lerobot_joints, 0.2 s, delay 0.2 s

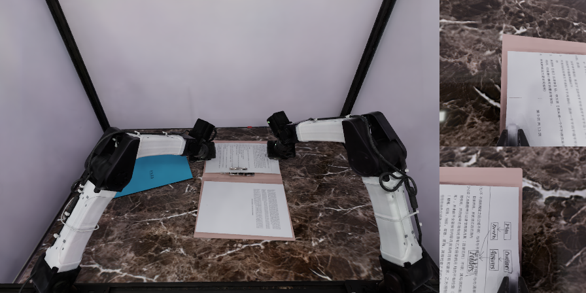R joints 26 129 96 -28 13 23, 508 -219 25, 51 -2 -86, -4 -100 0, 8. L joints -37 139 109 -17 -16 -31, 526 71 26, 66 -16 -73, -5 -98 17, 8. Camera -185 2 657, 77 1 -64, 0 -100 -2
{"right_j1.pos": 26.4, "right_j2.pos": 129.1, "right_j3.pos": 95.7, "right_j4.pos": -27.8, "right_j5.pos": 13.4, "right_j6.pos": 22.7, "right_grip.pos": 9, "left_j1.pos": -36.6, "left_j2.pos": 139.4, "left_j3.pos": 108.9, "left_j4.pos": -16.8, "left_j5.pos": -15.6, "left_j6.pos": -31.0, "left_grip.pos": 9}

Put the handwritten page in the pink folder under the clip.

{"right_j1.pos": 26.4, "right_j2.pos": 129.0, "right_j3.pos": 95.6, "right_j4.pos": -27.7, "right_j5.pos": 13.6, "right_j6.pos": 22.7, "right_grip.pos": 21, "left_j1.pos": -36.8, "left_j2.pos": 139.4, "left_j3.pos": 109.3, "left_j4.pos": -17.5, "left_j5.pos": -16.4, "left_j6.pos": -31.2, "left_grip.pos": 20}
